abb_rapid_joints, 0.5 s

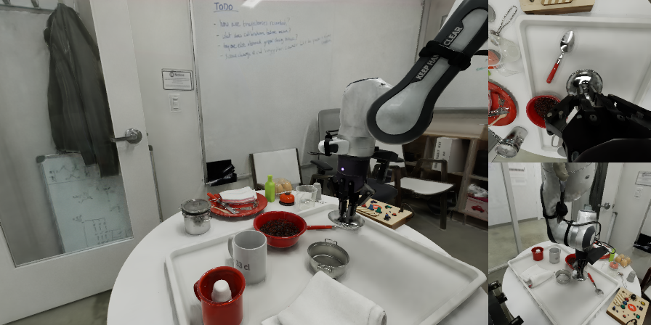R joints -36 46 25 -115 -42 153 -70, 576 -73 122, 3 1 -100, -100 -1 -3, 16. Camera 225 436 415, 85 -46 -25, -48 -88 -3
MoveAbsJ [-36.1,46.1,25.4,-115.1,-41.8,153.0,-69.8], vmax, fine, tool0;
g_MoveTo 16.2;

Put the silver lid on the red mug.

MoveAbsJ [-32.4,43.1,31.2,-118.5,-44.1,149.1,-77.0], vmax, fine, tool0;
g_MoveTo 0.0;
